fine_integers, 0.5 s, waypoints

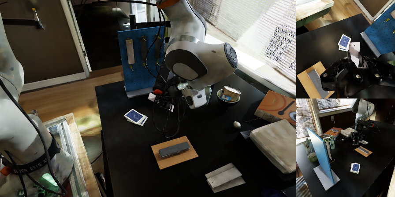R 451 24 181, -21 61 -76, 71 63 32, 30. Camera 160 -400 626, 37 66 -65, 86 -51 -2
45102,2413,18115,-9301,-24259,-7316,3047

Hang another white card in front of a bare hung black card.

50259,15540,25845,-12260,-17501,-11417,31
